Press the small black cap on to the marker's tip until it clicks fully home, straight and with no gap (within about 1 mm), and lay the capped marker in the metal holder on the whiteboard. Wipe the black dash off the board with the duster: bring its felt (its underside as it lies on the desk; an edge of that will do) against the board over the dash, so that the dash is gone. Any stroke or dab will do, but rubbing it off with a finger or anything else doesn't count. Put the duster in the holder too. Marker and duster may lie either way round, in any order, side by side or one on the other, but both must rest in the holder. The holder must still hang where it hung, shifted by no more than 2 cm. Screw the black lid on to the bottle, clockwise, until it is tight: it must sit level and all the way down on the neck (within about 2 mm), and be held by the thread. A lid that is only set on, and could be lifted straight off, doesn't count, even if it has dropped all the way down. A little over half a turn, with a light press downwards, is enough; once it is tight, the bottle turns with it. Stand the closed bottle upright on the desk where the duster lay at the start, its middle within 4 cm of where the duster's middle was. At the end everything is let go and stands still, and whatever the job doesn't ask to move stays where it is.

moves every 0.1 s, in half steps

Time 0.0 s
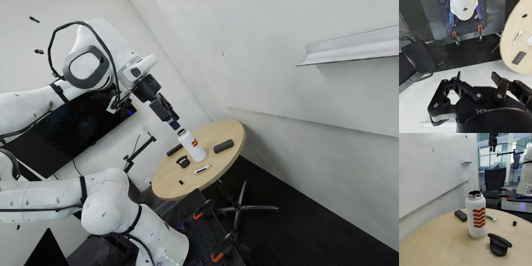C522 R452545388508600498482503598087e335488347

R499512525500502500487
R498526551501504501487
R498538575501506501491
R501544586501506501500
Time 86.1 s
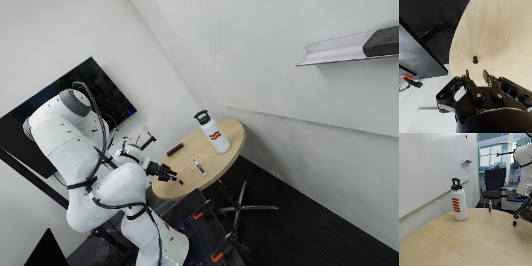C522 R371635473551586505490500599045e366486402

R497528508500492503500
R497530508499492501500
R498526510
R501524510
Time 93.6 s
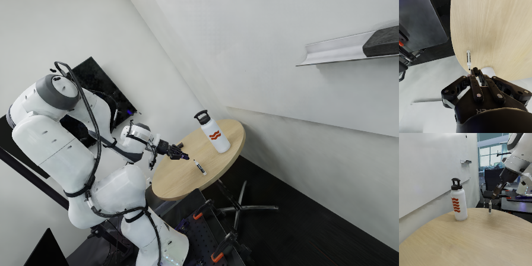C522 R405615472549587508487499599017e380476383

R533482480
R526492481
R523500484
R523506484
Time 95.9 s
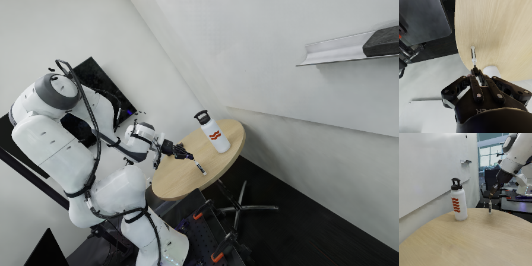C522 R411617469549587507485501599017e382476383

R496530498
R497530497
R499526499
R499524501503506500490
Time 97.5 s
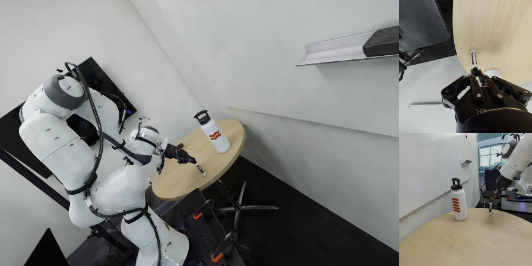C522 R411624469549587507486500599017e381478389

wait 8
R499504499
R499508499
R499506499
R499506499
R499506499
R499506499
R499484499
R499460499
R510430490496496498490
R522400482492494497490
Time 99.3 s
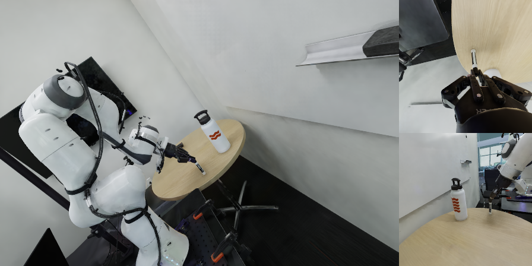C522 R411622470549587507486500599017e381478388

R547374462482488495490
R566358445476482495490
R585358427469478493490
R591364413465474494490
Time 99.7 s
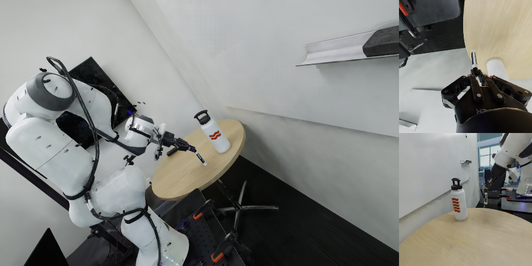C522 R423606466554584501479512597017e384474375

R593374403460472498490
R592382399459472500490
R590388397457472501490
R589390399457472501490
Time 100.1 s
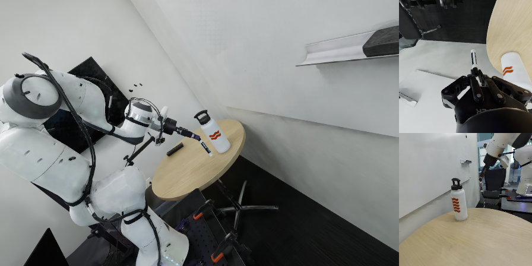C522 R440590455557582492468531590017e387473361

R578402411462474503490e498506401
R570412422466476501490e495508418
R564420430469478502490
R558426436469480502490
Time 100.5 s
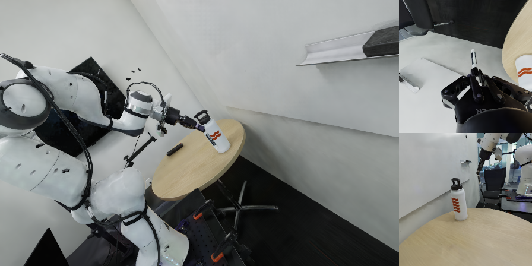C522 R453580446558580485460544580017e387474352

R556428437469480502490
R559428437469482502490
R562430437470482500490
R562430437470482503490
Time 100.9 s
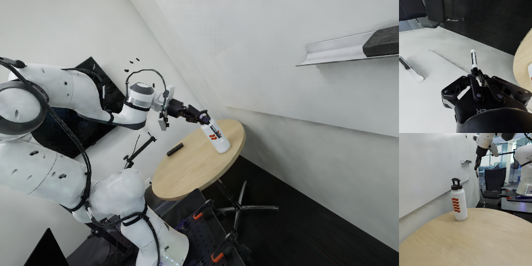C522 R464572440561577479455555570017e387474349

R561432436470482503490
R561432436470482503490
R561434436470482503490
R561436436470484506490
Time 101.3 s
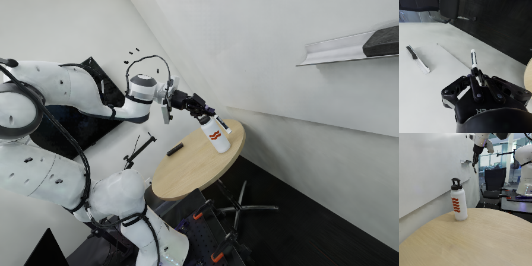C522 R475565433563573474450564558017e388475347

R561438436470484506490
R561438436470484506490
R561440436470484506490
R561442436469484507490e492502486
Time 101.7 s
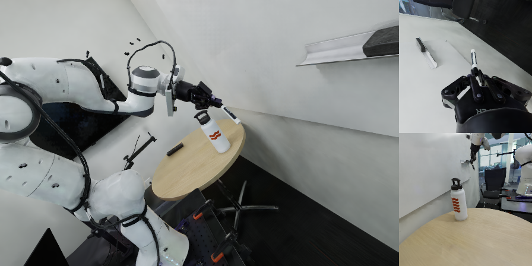C522 R486558425564570469446570546017e388475346

R562444437469486507490e492502491
R563446439469486507490
R566448442469486507490
R567452443469486507490
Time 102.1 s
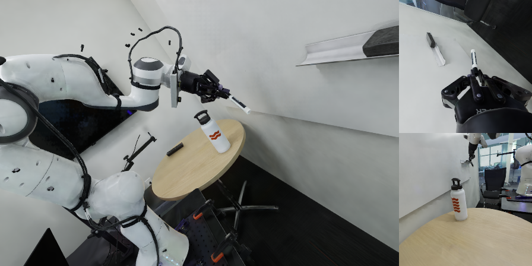C522 R497552418566566464442575532017e388475347

R567452443469486507490
R569454445469488507490
R570456446470488509490
R571458448470488509490
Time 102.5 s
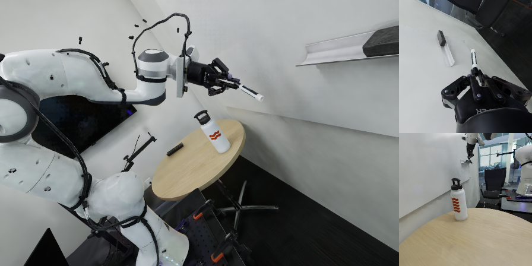C522 R508547409567562458439577518017e389474349

R574460451470486509490
R575462452470486509490
R575464452471486510490
R575466452471488510490
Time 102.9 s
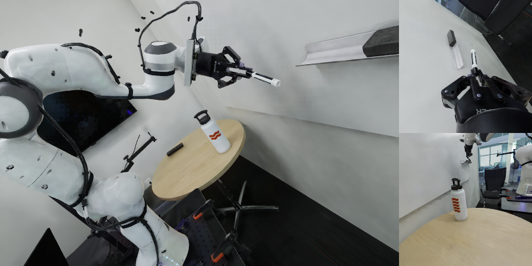C522 R520542402568557453437577504017e391474353

R577466451471488510490
R578466452471488510490
R578468452473490509490
R577470453474490510490
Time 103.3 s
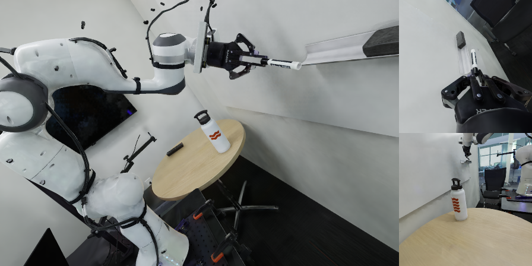C522 R532539394568553449435575490017e394474359

R556476467480492508490
R549480471484494506490
R544482473487494507490
R541484473487494507490
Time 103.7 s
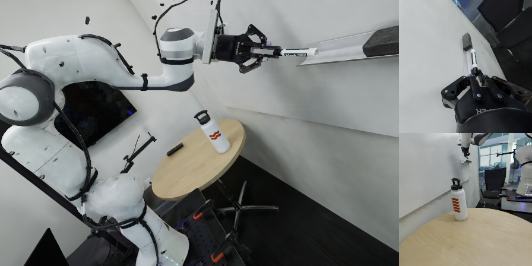C522 R540538390569550447434573483017e396475364

R536486475490496507490
R529490478493496507490
R522494482496498504490
R516496485
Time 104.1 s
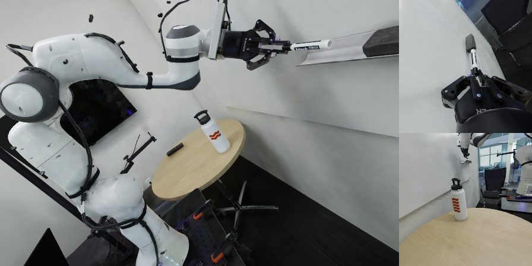C522 R545537387569548446434572479017e398475368

R515498486
R515498486500498506490
R513496485500498506490
R512496486500498506490
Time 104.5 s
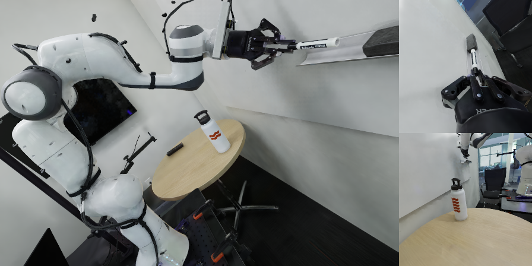C522 R547538385569547445434572477017e399476370

R506496489501500507490
R502494493503500506490
R497494497503500506490
R496494498503500506490
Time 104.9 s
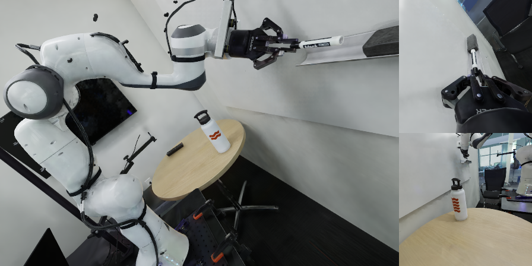C522 R548538385569546445434571477017e400476371

R494494497503500506490
R494494497504500507490
R494494497503500506490
R494494497
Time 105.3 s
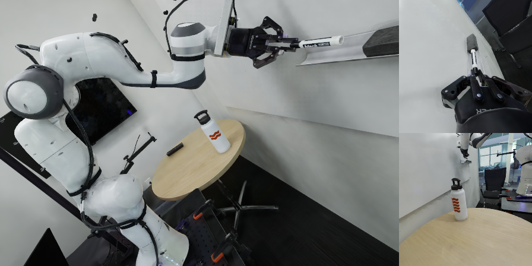C522 R549538385569548445433570477017e400476371

R494496497
R493500498
R493500498
R493500498
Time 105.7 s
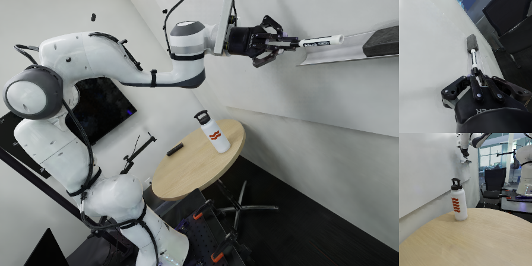C522 R549537384568549446432570477017e400476371

R493502498
R493502498
R494504500
R494504500
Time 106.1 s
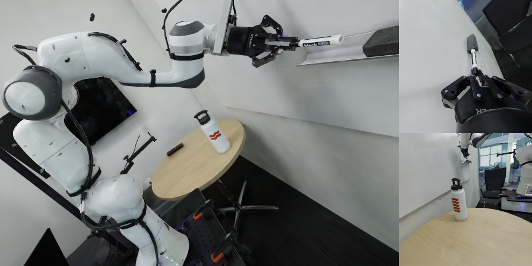C522 R548537384568549446432570478017e399476370

R494504500
R497502500
hold
hold
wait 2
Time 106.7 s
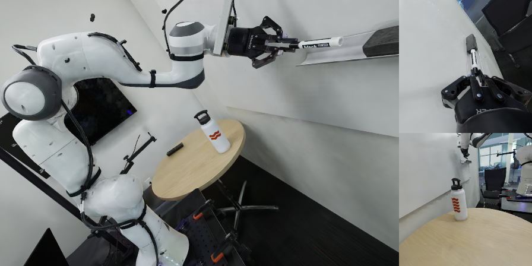C522 R548538384568549446432570478017e399476370

R507510502
R514520501
R523530501501498499490
R528536501
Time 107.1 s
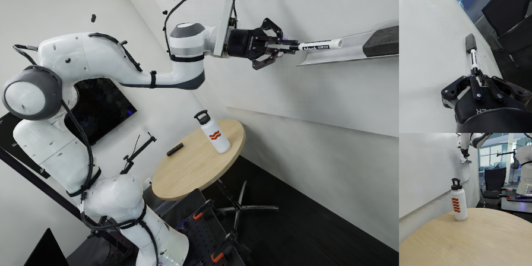C522 R548539384568550446431569477017e399476370

R533536500
R533532500
R533528500
R533524500
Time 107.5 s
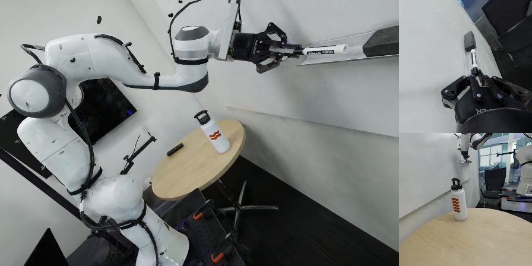C522 R549543384568550446431568476017e401476373

R534524501
R535522500
R535518500
R534512501
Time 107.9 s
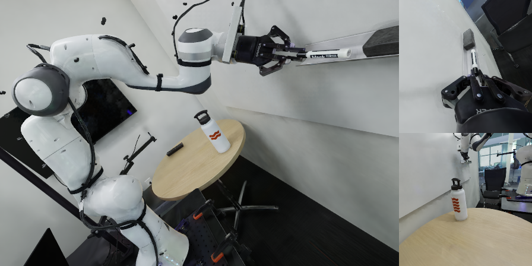C522 R550546384568550446431568476017e402477375

R531508501503500494490
R530504503503500494490
R528502501503500494490
R528502501503500494490
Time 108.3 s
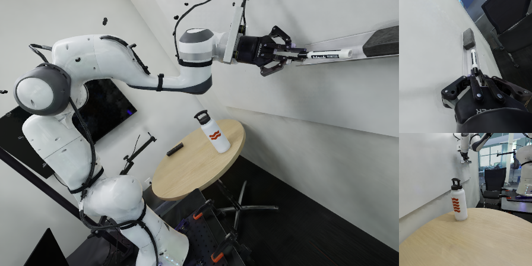C522 R551546384568551446431568477017e402477376

R527502500503500494490
R524502500
R517502501
R510502502
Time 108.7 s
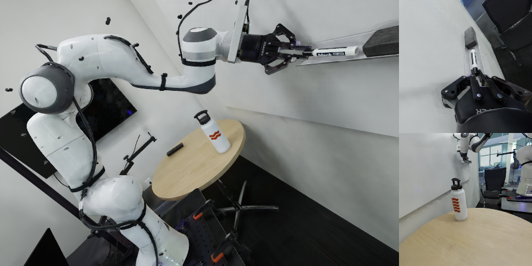C522 R554547384569550447432570477017e404478378

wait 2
R496498498
R496498498
R496498498
R494500500
R494500500
R494500500
R494500500
R494500500
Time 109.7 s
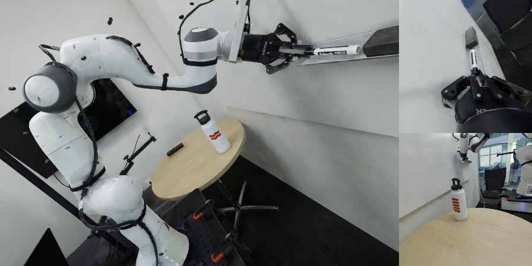C522 R554547384569549447432570477017e404479379

R494500500500498500514
R494500500500498500513
R494502500499498501513
R496502501
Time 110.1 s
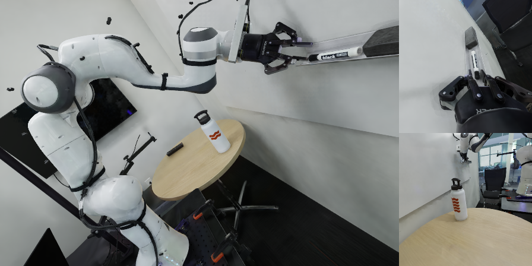C522 R554547384569550447432570478030e404478378

hold
hold
hold
hold
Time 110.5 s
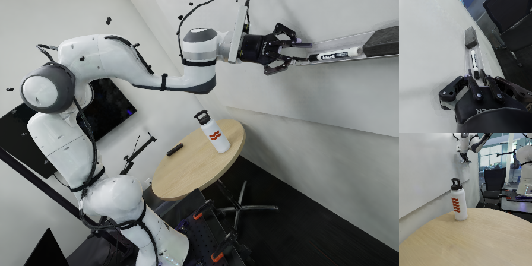C522 R554547384569549447432570477030e404478378

hold
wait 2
R486486502
R473472506
R450452511
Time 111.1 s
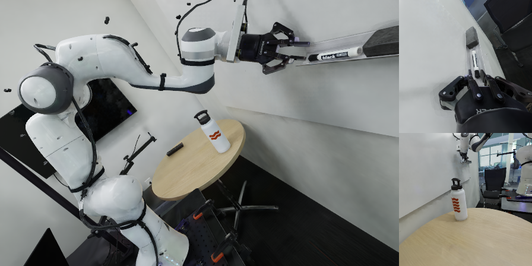C522 R553545385570549448433570476030e402478376

R430434513
R416426515
R409422513
R416434509
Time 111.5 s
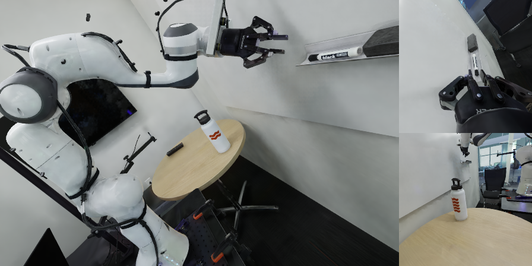C522 R543534389570548447433571476030e397475365

R428444504
R452468498
R470486495
R485498492
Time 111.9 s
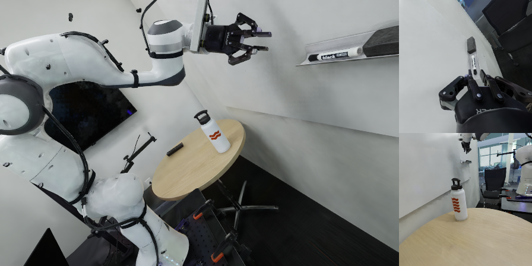C522 R536528390570550449433571477030e393474356

R490502493
R495502494
R496500496
R497498497
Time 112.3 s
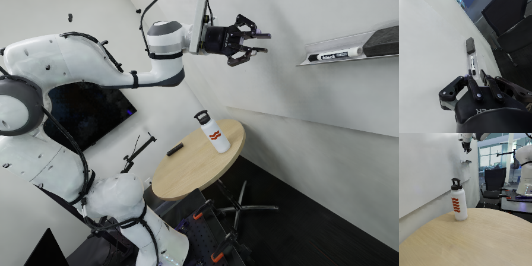C522 R535528389569550448433570477030e393474356

hold
hold
hold
hold
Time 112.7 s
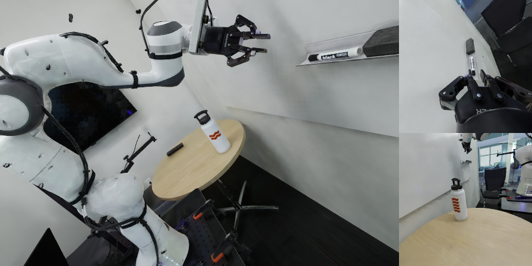C522 R535528389569549447432570477030e393474356

hold
hold
hold
hold
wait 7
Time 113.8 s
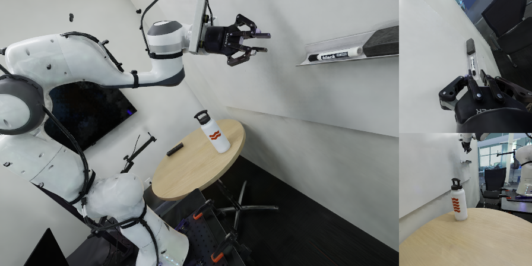C522 R535528389569549447432570476030e393474356

done
